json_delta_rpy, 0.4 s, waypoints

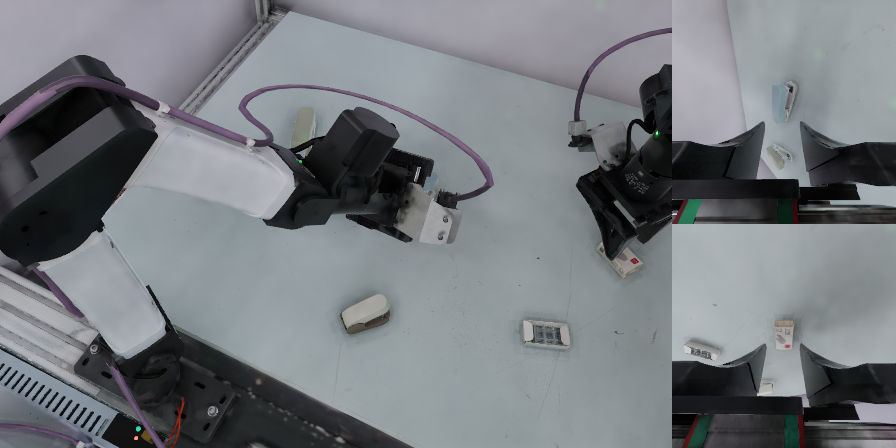R 449 -172 45, 5 8 -100, 81 -59 0, 53. L 366 144 86, 70 -38 -61, -68 -7 -73, 54. Camera -120 -2 704, 52 25 -82, 44 -90 0

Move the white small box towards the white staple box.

{"right": {"position": {"x": -0.8, "y": -0.1, "z": -1.0}, "rotation": {"roll": 0.0, "pitch": 0.3, "yaw": 0.0}, "grip": 0.65}, "left": {"position": {"x": -3.4, "y": -21.6, "z": 15.8}, "rotation": {"roll": -11.0, "pitch": 7.0, "yaw": -2.6}}}
